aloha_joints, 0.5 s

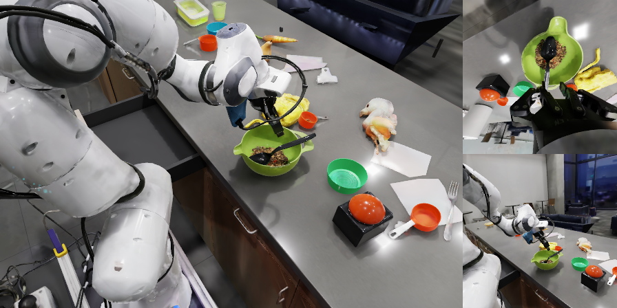R joints -35 -23 59 -149 4 155 45, 480 153 155, 38 -15 -91, 39 92 1, 44. Camera -40 -346 787, 40 56 -72, 81 -58 0
[-0.616, -0.393, 1.038, -2.595, 0.066, 2.699, 0.779, 0.50]

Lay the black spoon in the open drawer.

[-0.705, -0.337, 1.092, -2.559, 0.024, 2.686, 0.809, 0.51]
